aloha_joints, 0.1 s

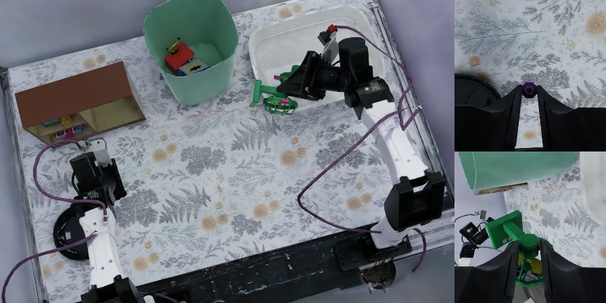R joints 1 100 86 -30 -42 44, 433 -167 241, 53 67 -53, -13 -55 -83, 28. L joints 5 90 63 -37 6 3, 341 317 97, 44 -7 -89, -1 -100 7, 20. Camera 57 88 1387, 22 -6 -97, -27 -96 0
[0.079, 1.578, 1.096, -0.642, 0.104, 0.055, 0.21, 0.013, 1.752, 1.504, -0.522, -0.735, 0.774, 0.31]

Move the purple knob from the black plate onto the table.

[-0.021, 1.704, 1.213, -0.853, 0.042, -0.089, 0.00, 0.059, 1.803, 1.529, -0.653, -0.691, 0.821, 0.00]
